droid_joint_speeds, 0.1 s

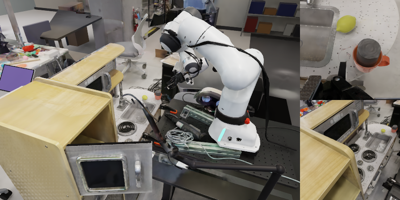R joints -13 65 -46 -111 120 106 39, 451 -442 124, 76 11 -65, 15 -99 1, 75. Camera 47 764 857, 34 -76 -56, -91 -41 0

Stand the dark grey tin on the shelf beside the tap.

[-0.09, 0.23, 0.20, 0.37, 0.18, 0.11, 0.02, 0.15]
